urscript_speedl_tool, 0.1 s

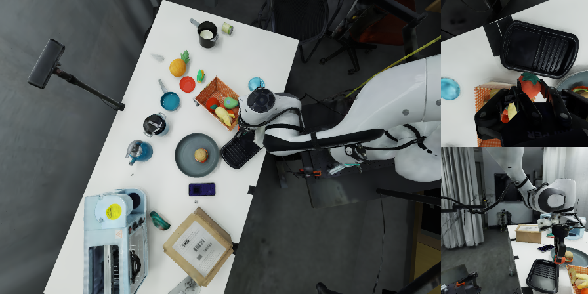R 111 727 160, 1 100 -1, -59 0 -81, 42. Camera 886, 0 99 10, 100 0 0

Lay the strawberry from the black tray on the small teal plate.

speedl(in_tool([-0.043, -0.101, -0.080, -0.04, 0.02, -0.15]), a=5)
rq_move(250)
